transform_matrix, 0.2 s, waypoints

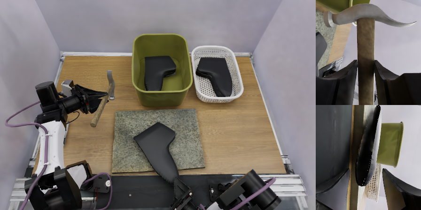R 18 -60 43, 68 71 -17, 12 12 99, 55. L 269 241 258, 69 -67 -26, 33 -2 94, 28. Camera -169 18 940, 52 2 -85, 7 -100 2
right matrix: -0.719 0.117 0.685 0.018 0.695 0.117 0.710 -0.060 0.003 0.986 -0.166 0.043; gripper: 0.055
left matrix: 0.639 0.334 0.693 0.269 0.740 -0.019 -0.673 0.241 -0.212 0.942 -0.260 0.258; gripper: 0.028

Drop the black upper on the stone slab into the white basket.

right matrix: -0.658 0.143 0.739 0.029 0.753 0.134 0.645 -0.041 -0.007 0.981 -0.196 0.039; gripper: 0.056
left matrix: 0.639 0.334 0.693 0.269 0.740 -0.019 -0.672 0.241 -0.212 0.942 -0.260 0.258; gripper: 0.000
